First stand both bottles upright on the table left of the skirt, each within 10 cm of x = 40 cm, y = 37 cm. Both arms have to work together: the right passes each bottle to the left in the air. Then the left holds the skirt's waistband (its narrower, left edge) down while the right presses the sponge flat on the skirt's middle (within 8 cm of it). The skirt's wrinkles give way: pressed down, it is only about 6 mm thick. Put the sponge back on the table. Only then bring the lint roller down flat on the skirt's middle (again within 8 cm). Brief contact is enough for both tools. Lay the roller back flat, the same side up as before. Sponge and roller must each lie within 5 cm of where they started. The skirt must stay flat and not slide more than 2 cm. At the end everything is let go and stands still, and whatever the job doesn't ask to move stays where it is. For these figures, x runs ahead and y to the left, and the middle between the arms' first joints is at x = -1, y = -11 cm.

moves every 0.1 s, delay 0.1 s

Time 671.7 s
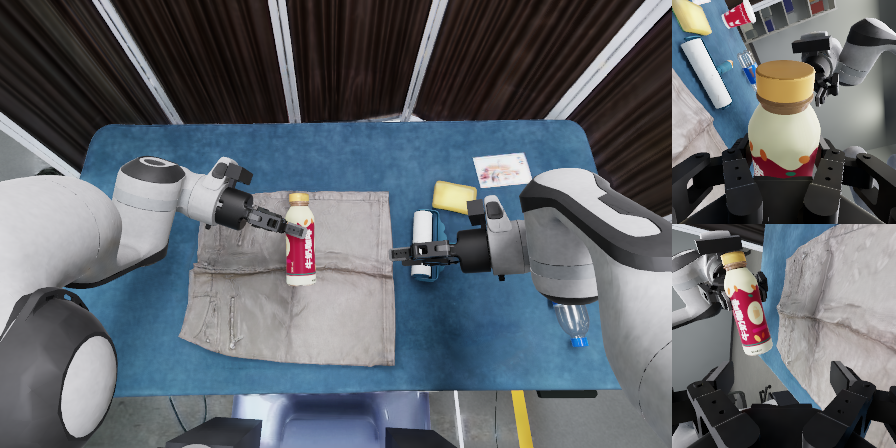C570 R532665293410544501544589512085e560554210 L485666306595512471500407463051e431571244

R575507492499501477500 L423504494525498496490
R575508491499501477500 L425504493525499496490
R575509491500501477500 L426505494526499497490
R575509491500501477500 L426505496526500497490
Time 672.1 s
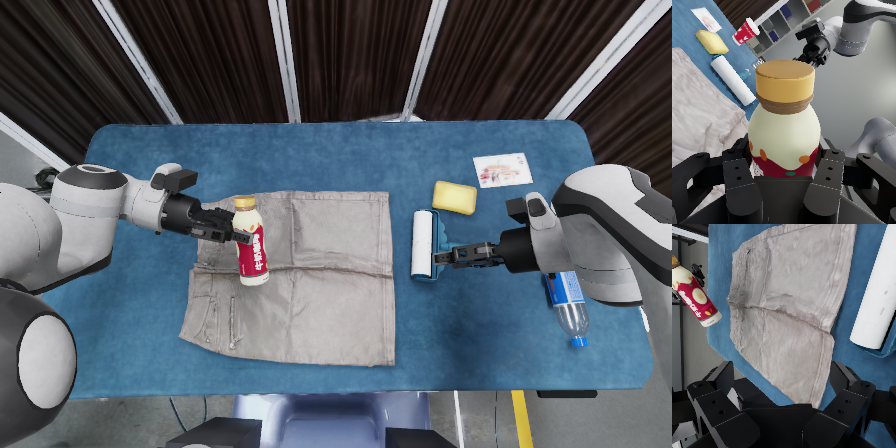C570 R556670292425566501566574511085e563554207 L460669306596518478501420439051e423571244

R574510491499501477500 L425505499526501497490
R574510491499502477500 L425506500526502498490
R574510491499502477500 L424508501526502498490
R575511491499501477500 L424510501526502499490
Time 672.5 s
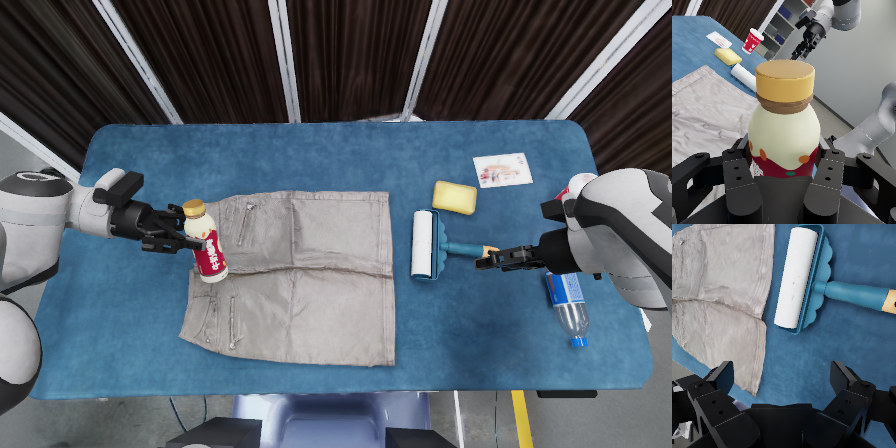C570 R580675291445583501583555510085e565553206 L437672306596524485502441419051e415572243

R575513491499501477500 L424510501526503499490
R576516491499501477500 L424510501525504499490
R577519491498501476500 L424509501525504500490
R576527491497501477500 L425509501525504500490
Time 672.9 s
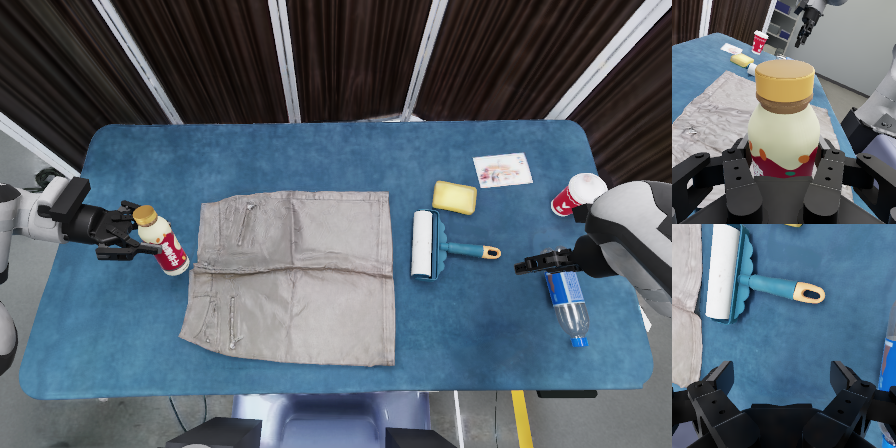C570 R603678290468595503594532510085e566554206 L413676307595530491502465406051e406577245

R576533492496501477500 L426509501525505500490
R567537492496501480500 L435511500522505500490
R559539493496501482500 L443514500519505500490
R543533494496500487500 L460519500513504500490
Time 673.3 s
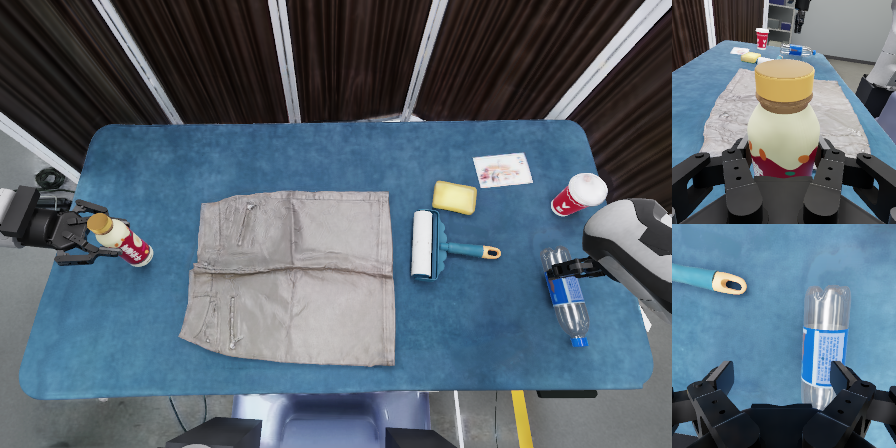C570 R624685289491599503599509508085e567556212 L391680308594534497500490401051e397583246

R530526494496500491500 L474522499509504499490
R518516495497499496500 L488520499505503498490
R512508495 L495516498503503498490
R508504495 L498511498502502498490
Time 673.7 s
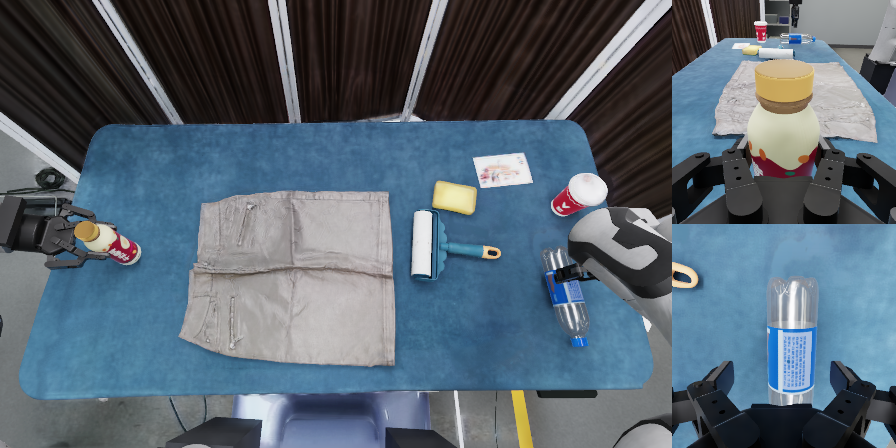C570 R632692289500600501600500507085e567559220 L383687308593536498499499400051e392590248

R507502495 L498506498
R505503494 L497504498
R504503495 L497503498
R502503496 L497504498
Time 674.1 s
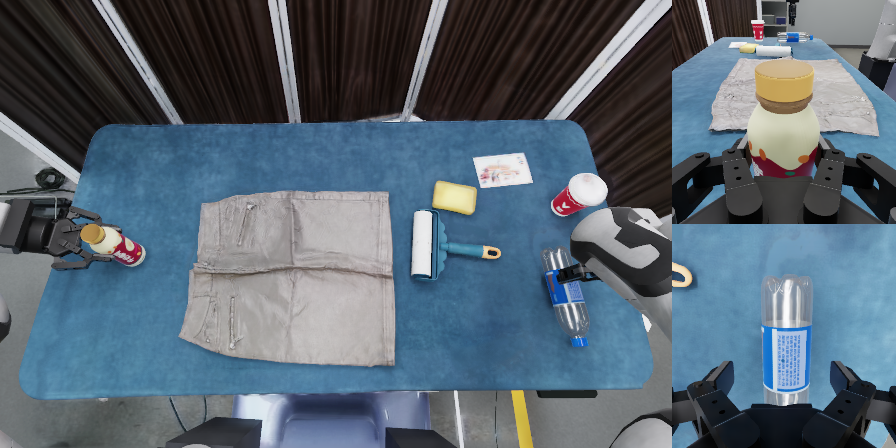C570 R633692289500600501600500507085e568559220 L383690308594535497497499400051e391592249

R500503498 L497505498
R499502499 L497505498
L497504499
L497502499
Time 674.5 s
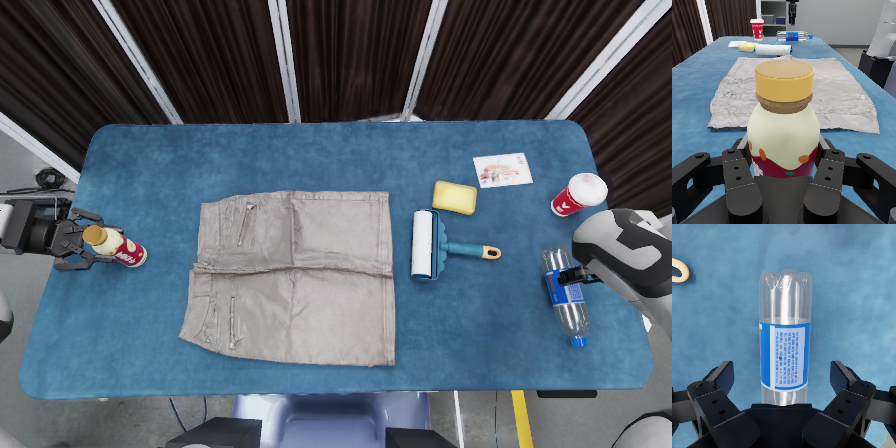C570 R634693288500600500600500508085e568560220 L383692308594535497497499400051e391593249

L497502499
L497502499
L497502499
L497502498
L497502498
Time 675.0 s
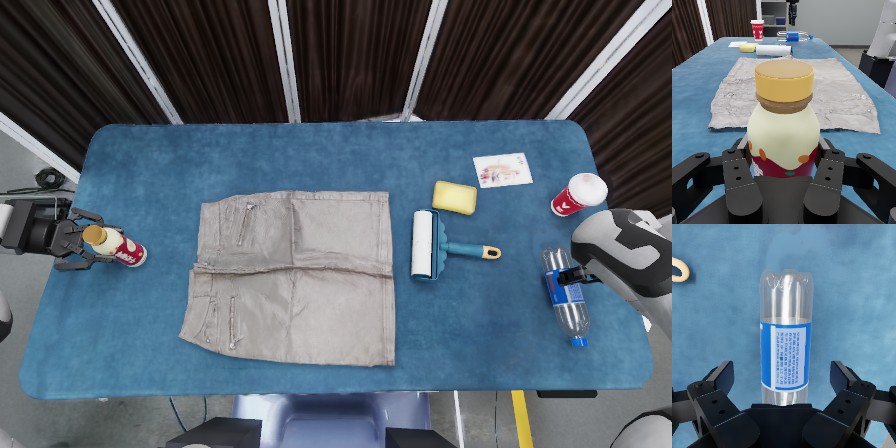C570 R634693288500600500600500508085e568560220 L383692308594535497497499400051e390593249

L497502498
L498502499
L498502499
L499503499
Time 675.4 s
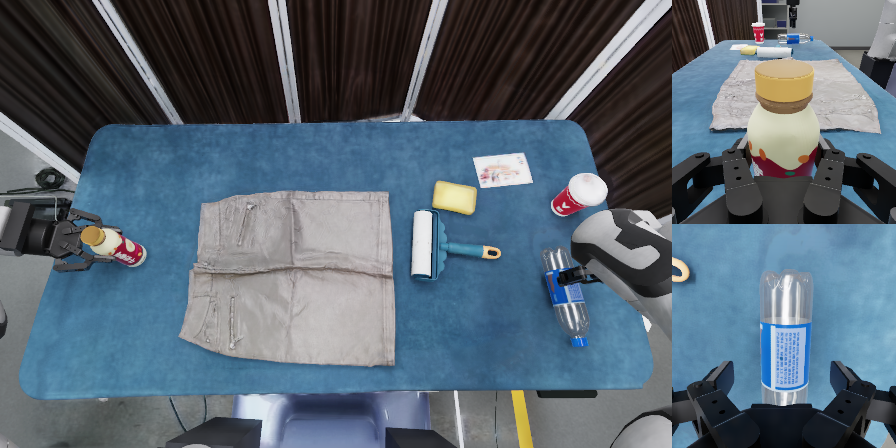C570 R634693288500600500600500508085e568560220 L383692308594534498497501400051e389594249

L499502499
L499502499
R501502504 L500502499499500500534
R502505508500501500500 L500502499499500500534
R502520510 L500501499499500500534
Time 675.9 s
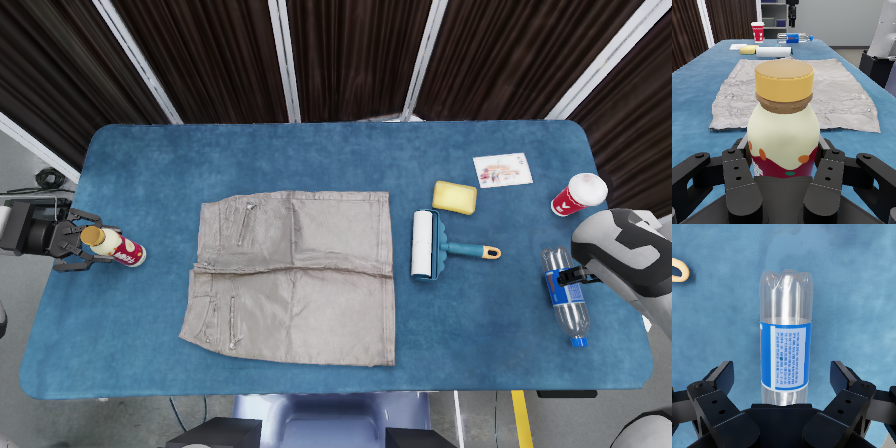C570 R634693288500600500600500508085e568560221 L383692308594534498497501400055e389594249

R502535511 L501499500499500500526
R502548510 L501494501500500499515
R503556507 L500492502
R504548505 L490483502
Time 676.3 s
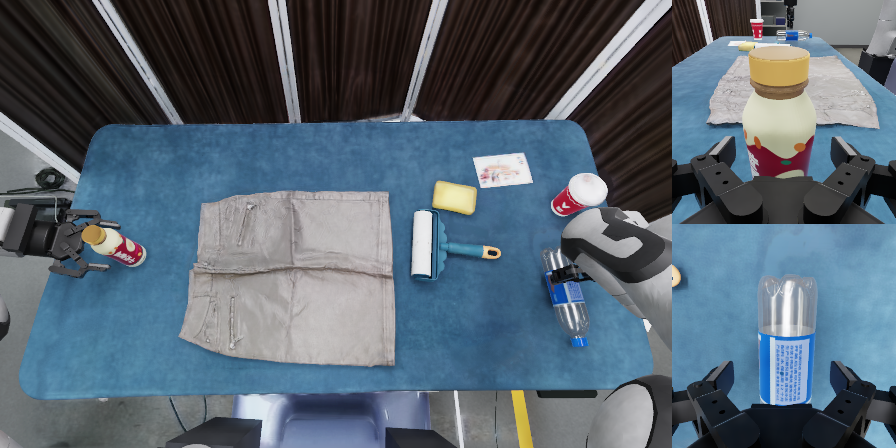C570 R633700290500600499600500508085e569563226 L382694307594535497497500400085e388595249

R504537505 L480476501
R504520506 L473455500
R503508508503502500500 L468438500
R502501508503502500500 L475425500
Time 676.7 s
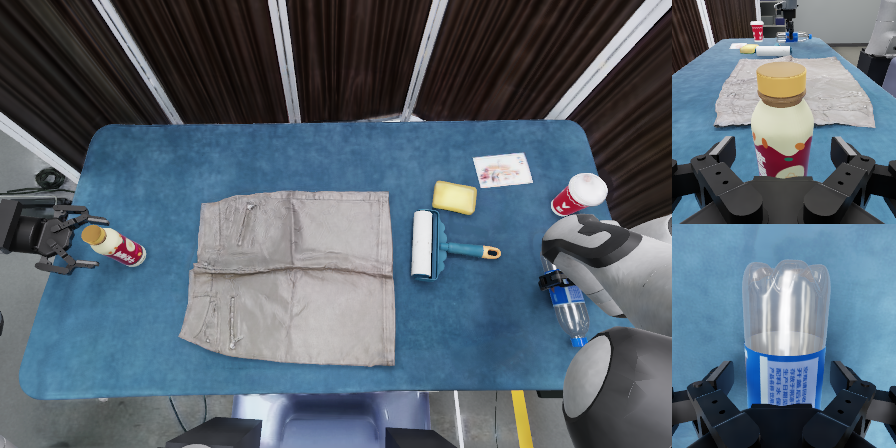C570 R634712289500600497600500508085e571569234 L377688308594535497497502400085e387594247

R501499507504502500500 L485417499
R500500506503502500500 L500427498
R499500504503502501500 L512441496
R499501503502501501460 L529461494499500498500
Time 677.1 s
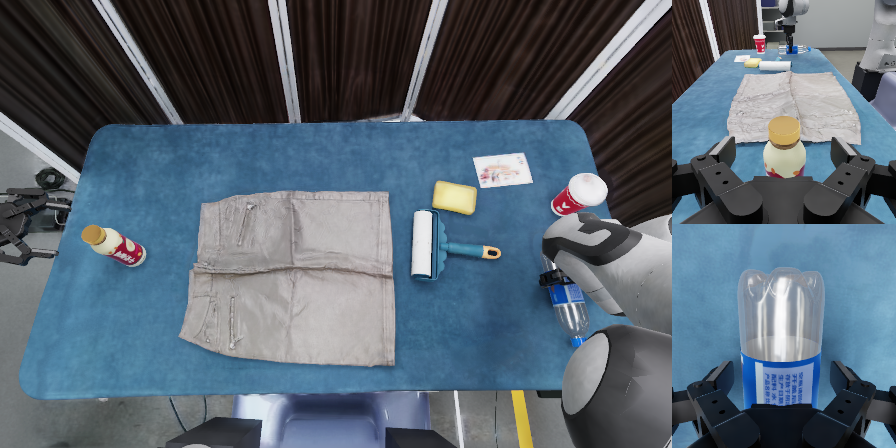C570 R634712290501600498600499507085e571570235 L370669309594535498497502400085e386590243

R499501502502500500460 L543476491499500496500
R500500501501500500460 L559485488499500495500
R500500500501500500460 L568488487500499494500
R499500499500500500460 L574487486502499495500
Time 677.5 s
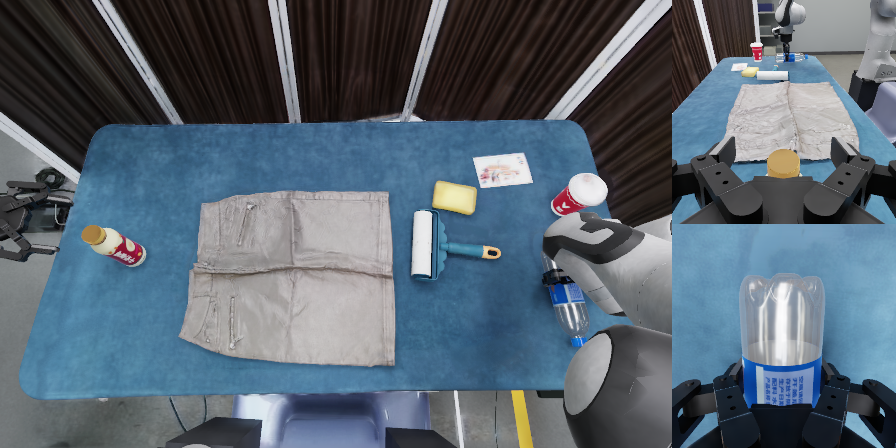C570 R635712291500600500600500507058e571570235 L378663308594533496495502400085e390583241

R499500499500500500460 L576484485503498495500
R499493499500500500460 L576482484504497495500
R499486499 L575481485504496494500
R498467499 L575482485505495494500
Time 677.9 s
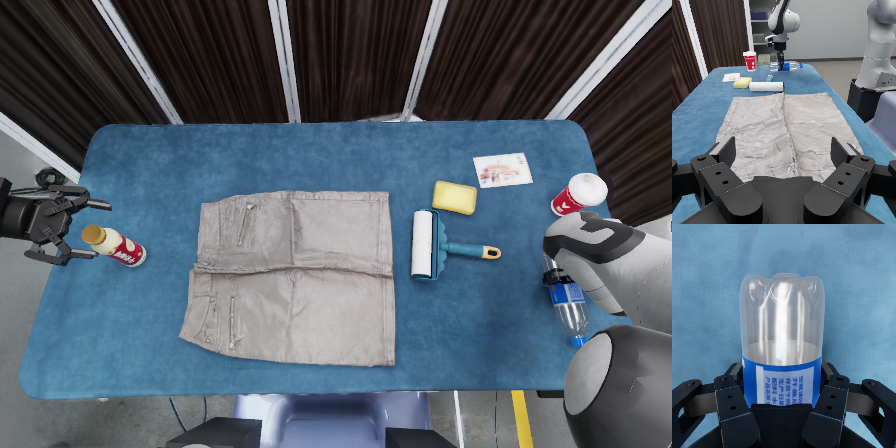C570 R635712291500600500600500507057e571569234 L397662306595529493492503400085e398575239

R498448498 L574483486504495494500
R492439497499501502490 L574484485504495494500
R485436496499503503490 L574484485504496494500
R467449495499508508490 L573484485504496494500
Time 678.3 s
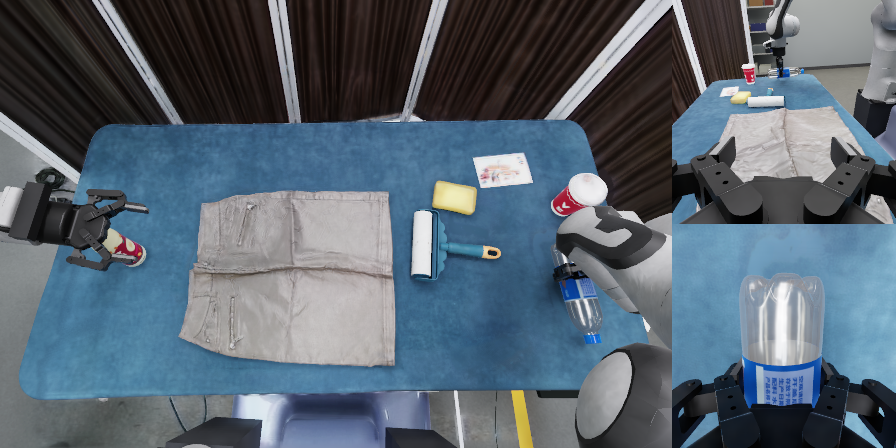C570 R636702293501600501600499507057e571566229 L417660303597525494492506401085e406568234

R452463494498513511490 L572484486504496494500
R438476492497517515490 L566485486504495495500
R429483491496519517460 L561486486503495495500
R424485492496520518460 L556486486503495496500
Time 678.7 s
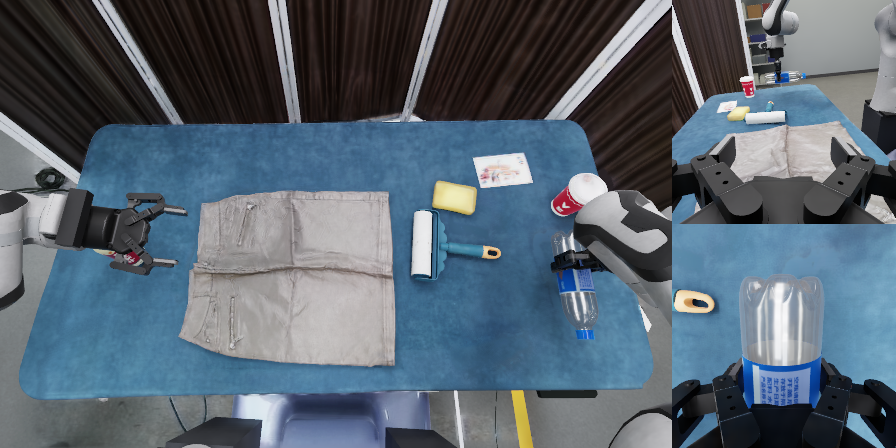C570 R626691294490599501599510495059e569560221 L436659301598520494492510401085e412563230

R423484492495521519460 L553487487503496496500
R423482492494521520490 L552487487503496496500
R424481492494521520490 L552487488502496496500
R425481492493521520490 L551488487502496496500
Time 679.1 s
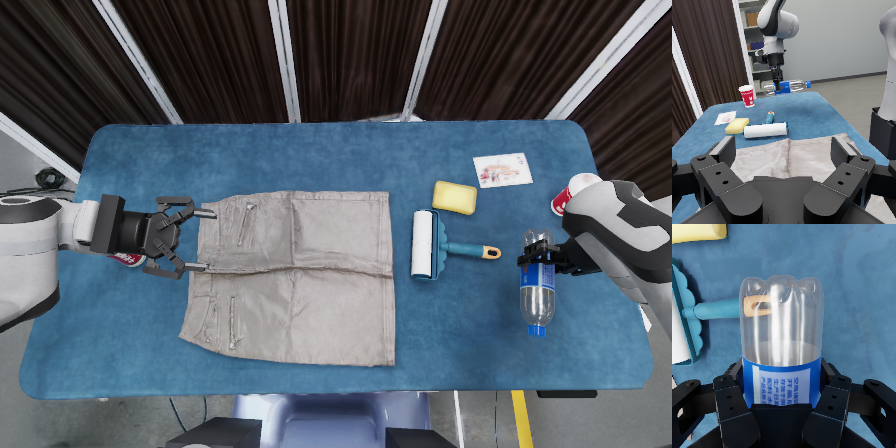C570 R605688295472596501593528475058e567558216 L450657300598517495492513401085e417560227

R425481492491521519490 L551488487502496496500
R425481491490520519490 L550488487502496496500
R425481491489519519490 L548489487502496497500
R426481491488519520490 L545489487502496497500
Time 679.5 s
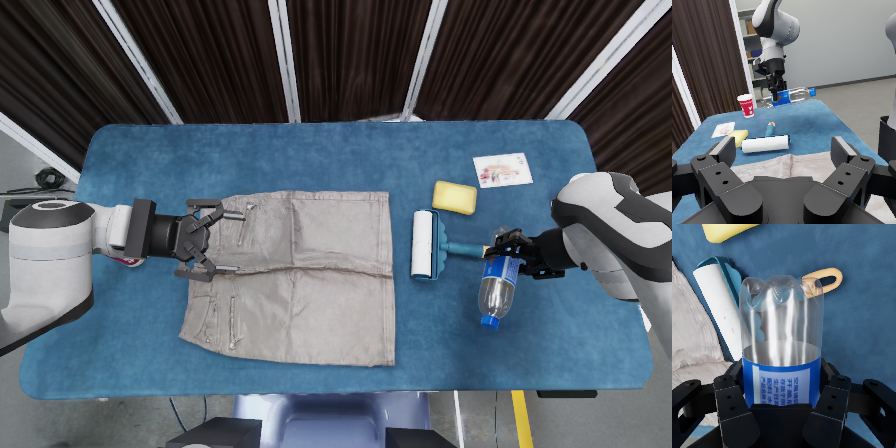C570 R585685296454589502579542454058e565556213 L464656298599513495493515401085e421558225

R427480490487518520490 L542489487502496497500
R428480490486517520490 L536490488502496497500
R428480490485517519490 L531490488502495498500
R428480490484516519490 L524491490501495498500
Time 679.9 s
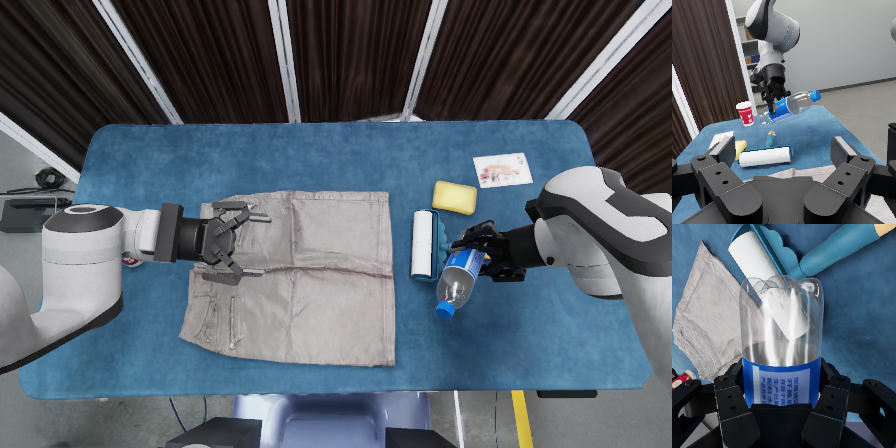C570 R565681297437578503559550437057e563555212 L475655297599511495493517402085e424557223

R428480489484515519490 L519491490501496498500
R428480489483514519490 L514492491500496499500
R429480488482513519490 L511493492500496499500
R429480488481512519490 L508493493500496499500
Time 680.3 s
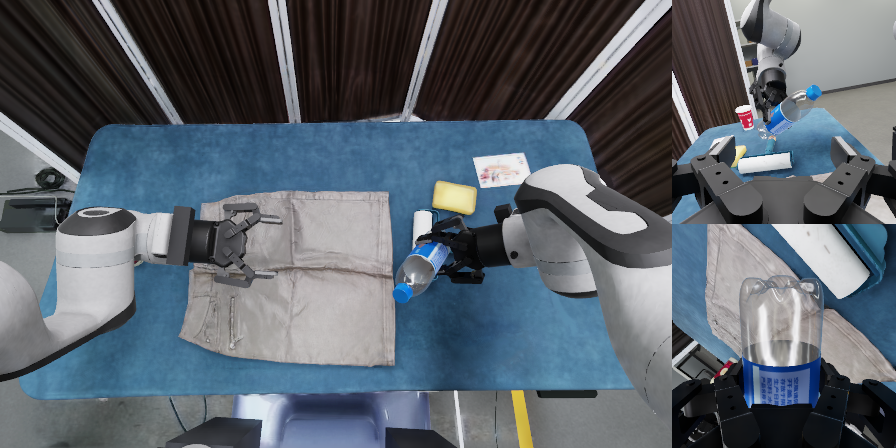C570 R544677298424564504538550422057e561555213 L479655296599510495493518402085e425557223

R430481489480511520490 L507493493500496499500
R431482489479510520490 L506493493500496499500
R432484490479509519490 L506493493500496499500
R433487491478508519490 L506493493500496499500
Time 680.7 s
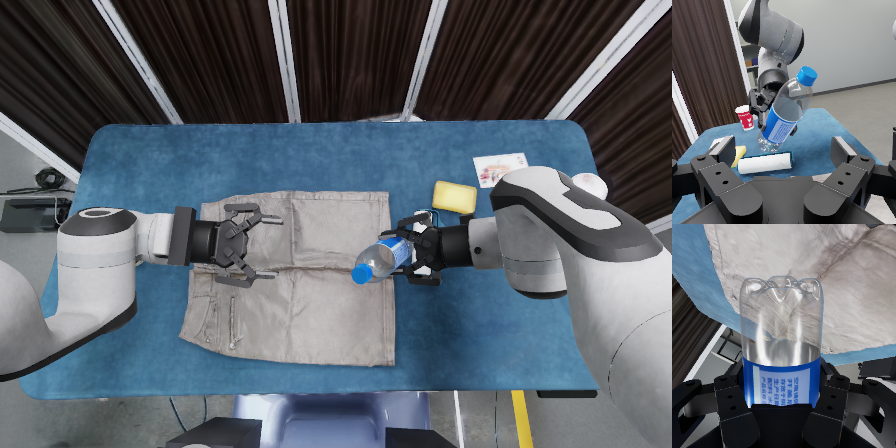C570 R524671298412548505518542411057e559556213 L480655296599509495494518402085e426557222

R434489491477507519490 L506494493500497500500
R443493491479504517490 L504495494
R452495492482503514490 L502496496
R468498492486501510490 L500498499
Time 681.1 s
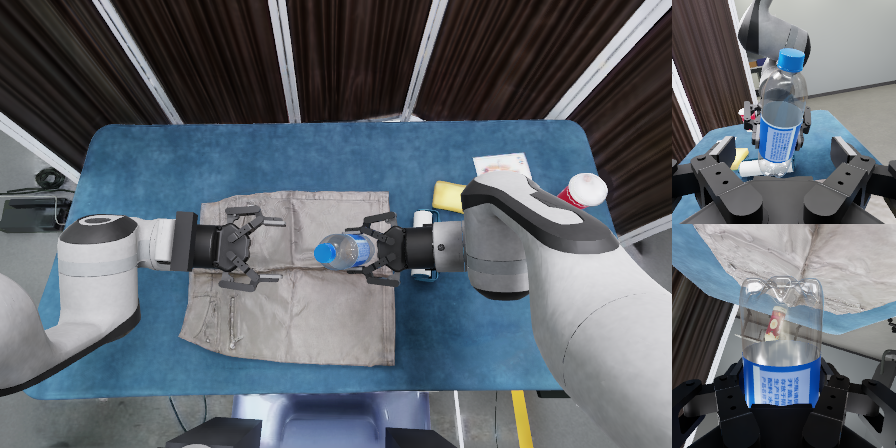C570 R505667297405532505504527404057e556556216 L481653294600509498496518402085e426555219

R480498493490500506490
R489498494493499504490 L499502503
R493497494494499503490 L499502503
R494497494495498502490 L499502503
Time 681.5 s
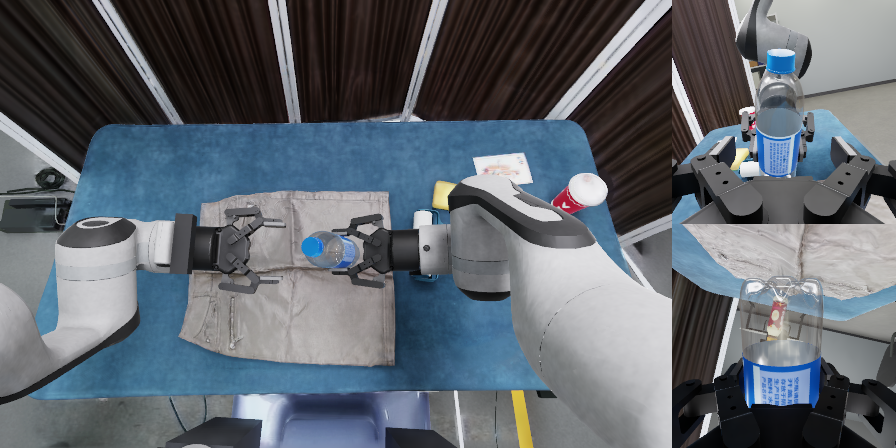C570 R500667297404527505501521402057e555557218 L481653294600510499497519402085e427555218

R494498494495498502490 L499502503
R495498494495498502490 L499502503
R495498494495498502490 L499502502
R496499495496498501490 L500502502
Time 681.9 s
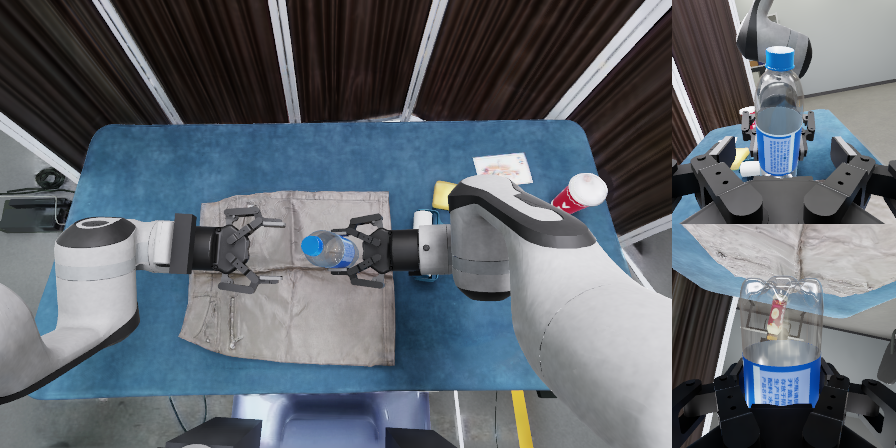C570 R499667297404526505501520402057e555557218 L481653294600510499497519402085e427555218

R497501496497498500490 L500502502
R499501497 L500501502
R500501498 L500500502
hold
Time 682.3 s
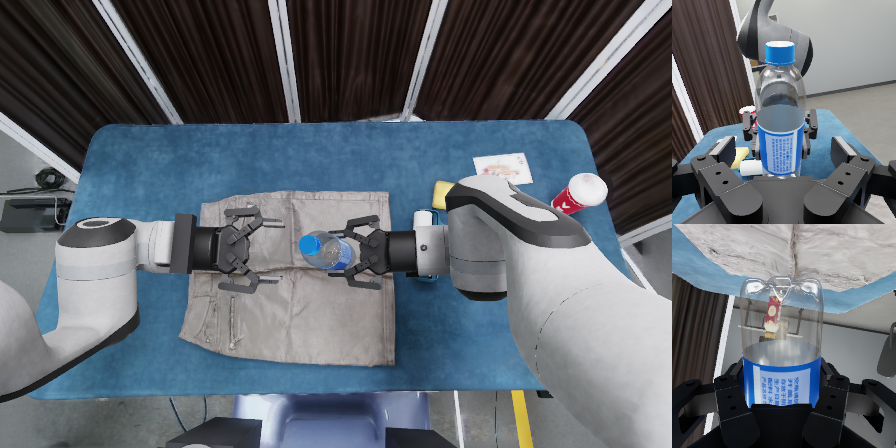C570 R498666296403525503501517401057e554558218 L481653294600510499497518402085e427555218

hold
hold
L501498499
L501499498
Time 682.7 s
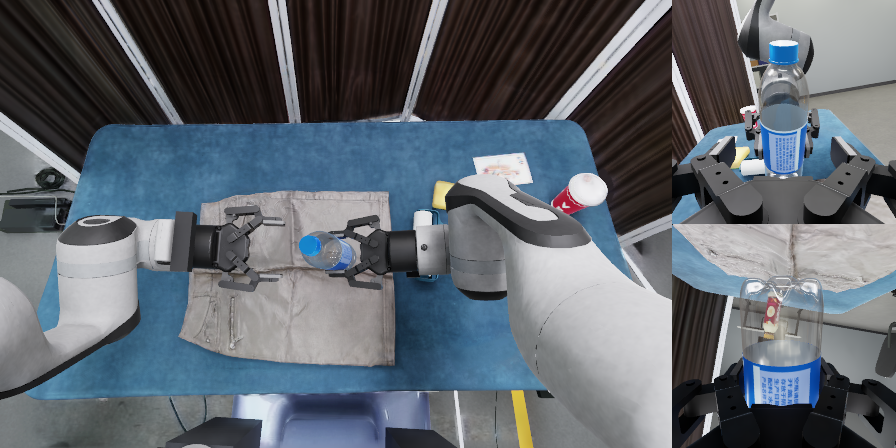C570 R498667296403526502502516401057e554558218 L481653295600510499497518402085e427555219

L500499498
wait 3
L503500499
L507501499
L522502499
L536504499
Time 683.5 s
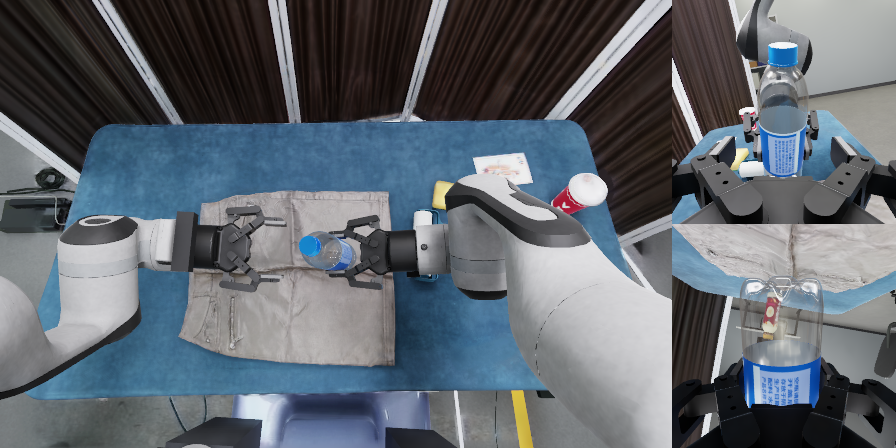C570 R498667295403526502503516401057e554558218 L482653294600509498496518402085e427555219

L548506499
L554509498
L545509498
L533509498
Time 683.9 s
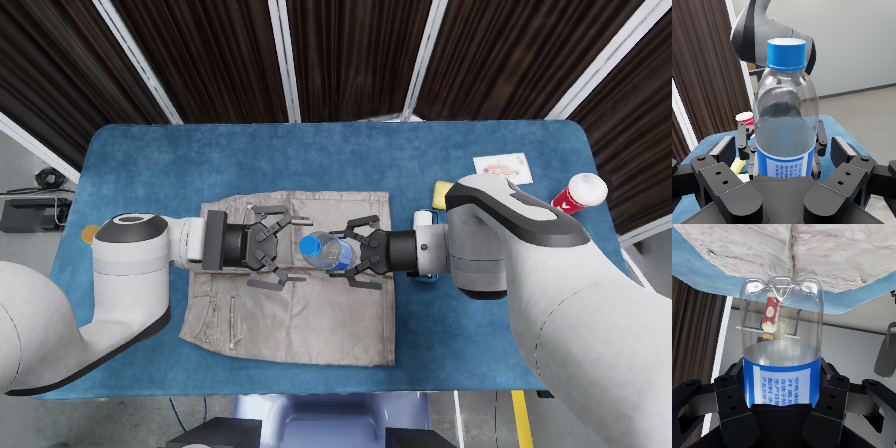C570 R498667295403526502503516401057e554558218 L495653295600508497496518402085e430555220

L517507499
L506506501500497501500
L501505502500497501500
L500505502500497501500
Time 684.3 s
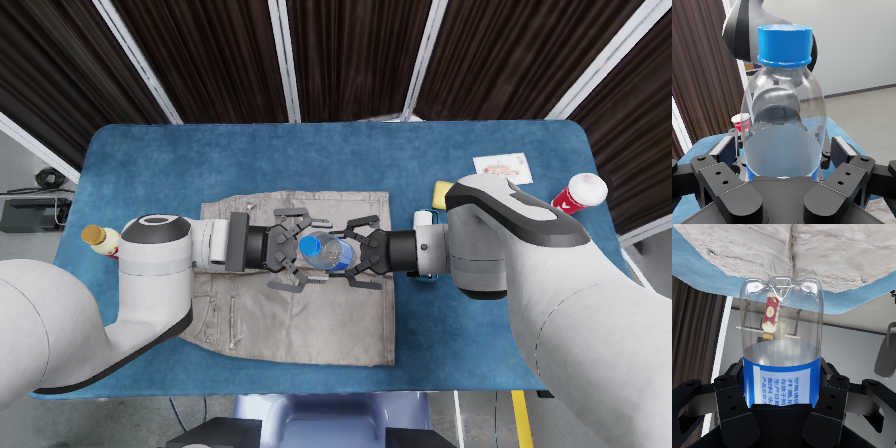C570 R498667295403526502503516401057e554558218 L502654294600508496495517402085e432556220

L500505501500497501500
L500504501501497501500
L500504500501498501460
L500502499501499501460
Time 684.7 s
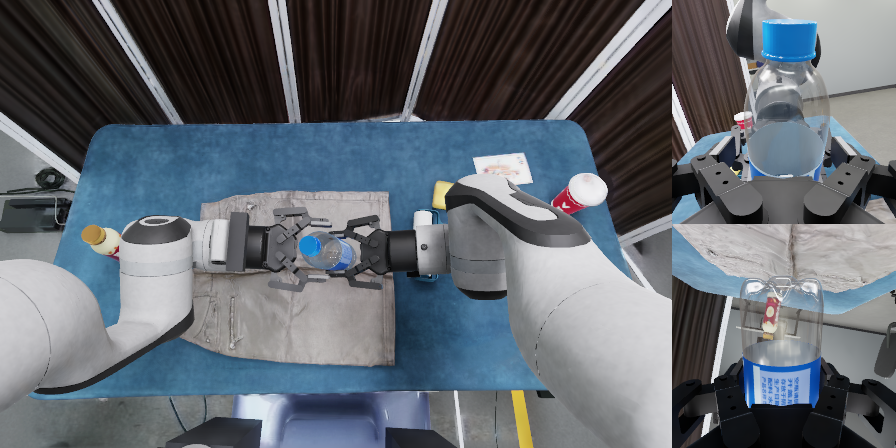C570 R498667295403526502503516401057e554558218 L502655295600508498497517401083e432556221

L500501499501500501460
L499499499501500500460
L499499500501500500460
L499499500501500500460
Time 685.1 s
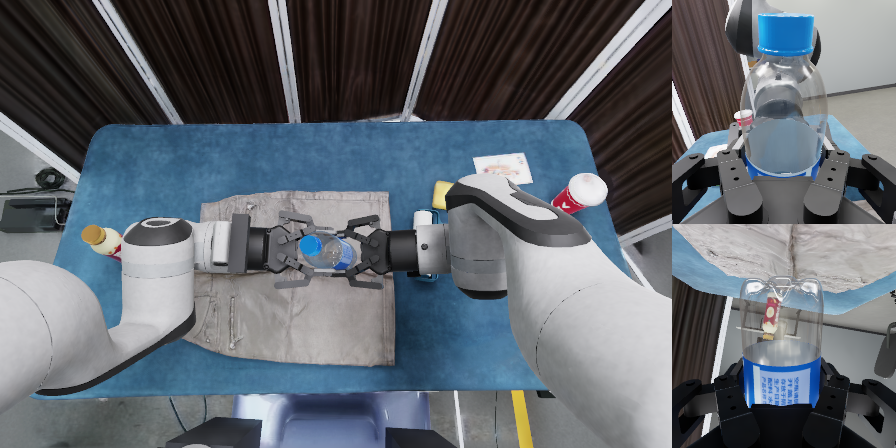C570 R499667296404526502503516401057e554558218 L502655294600509498497517401057e432556221

L499499500501500500460
hold
hold
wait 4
R500500500500501500528
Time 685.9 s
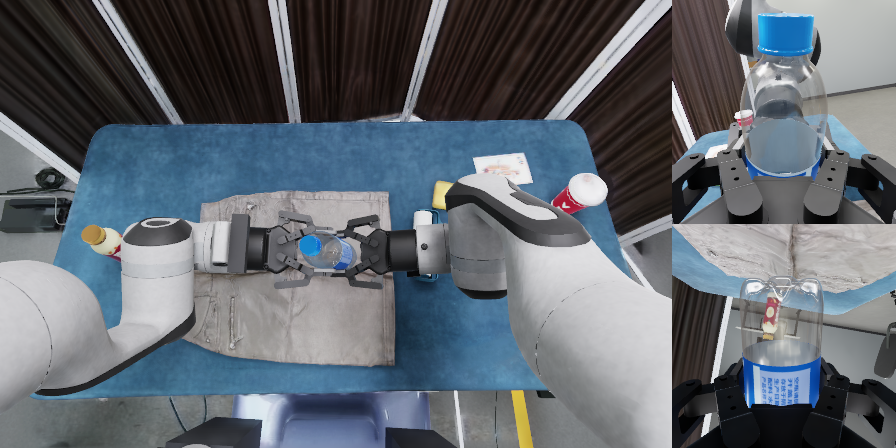C570 R498667296404526502503517401057e554558218 L502655294600509499497517401056e432556221

R500500500500501500528
R500500500500501500528
R500500500500501500522
R502500501500501500509
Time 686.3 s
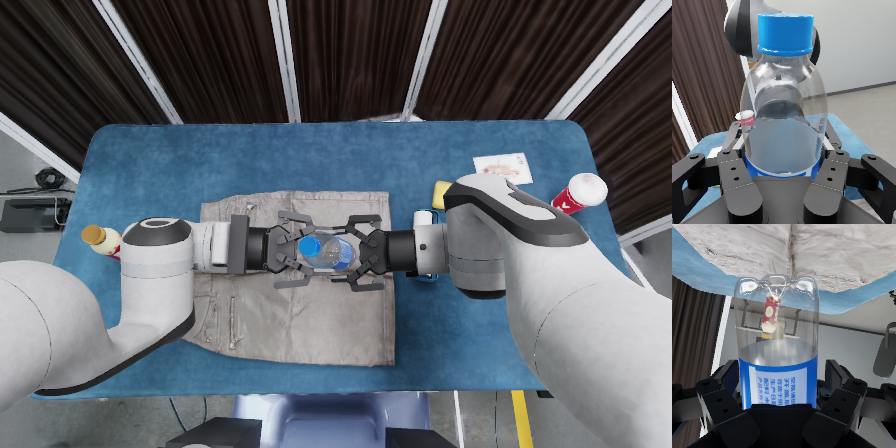C570 R498667295403526501503517401081e554558218 L501655295600509499497519402056e432556221

R503500501 L501499499
R502500501 L501499498
L501499498
L501499498
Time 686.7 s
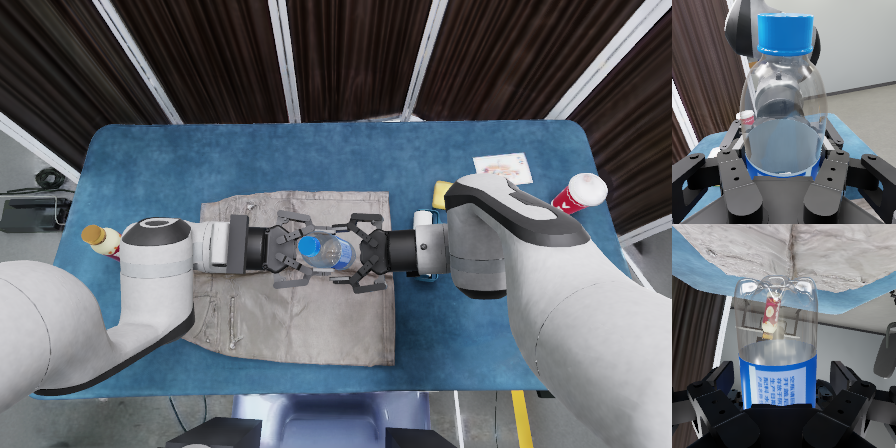C570 R498667295404526502503517401085e554558218 L501655295600509499497519402056e432556221

L501499498
L501499498
L501499499
L501499499
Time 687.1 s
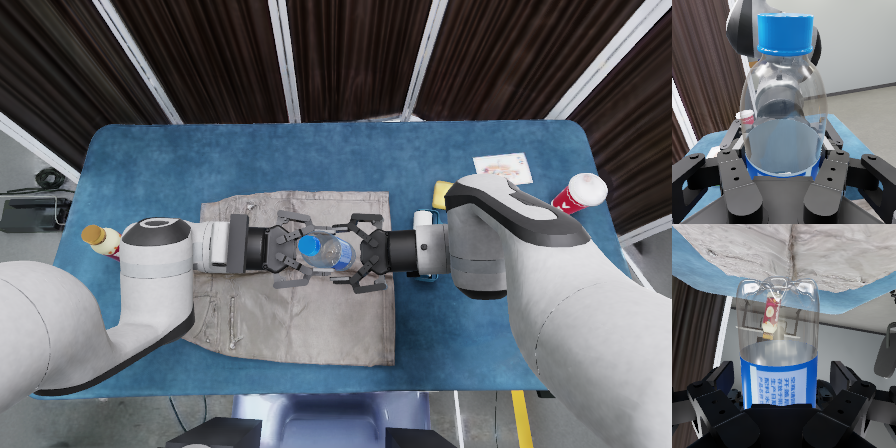C570 R498667295403526502503516401085e554558218 L501655295600509499497518402056e432556221

L501499499
R501500500
R502500500
R514496499
R526493499
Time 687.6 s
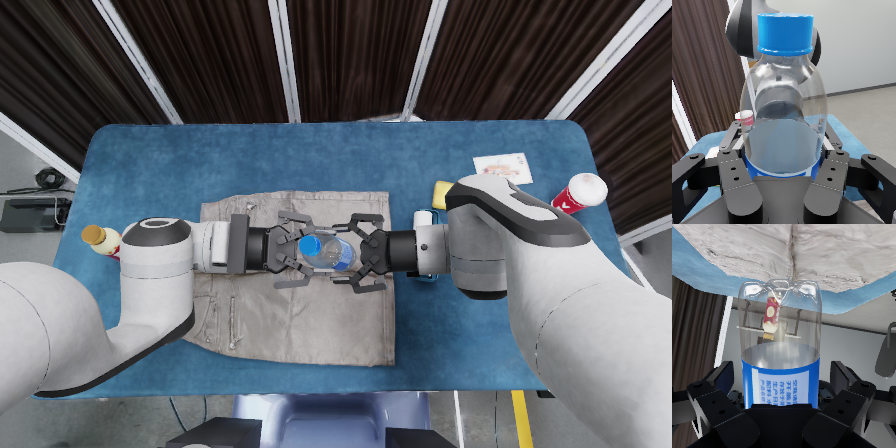C570 R499667296403526502502516401085e555558218 L502655294600509499497517402056e432556220

R542489498 L495500499
R553486497500499498500 L490501498
R556491505498499492500 L472502494499500502490
R554496513496499487500 L455502491499500503490
